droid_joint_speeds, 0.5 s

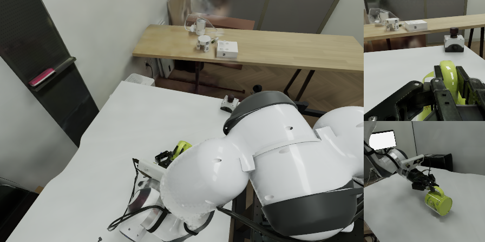R joints 31 52 -9 -103 -53 88 -23, 490 -53 148, -16 -98 -11, -99 17 -3, 18. Camera 373 317 830, 17 -60 -78, -96 -27 0

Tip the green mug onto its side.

[0.00, 0.08, 0.01, 0.04, -0.02, 0.01, 0.02, 1.00]
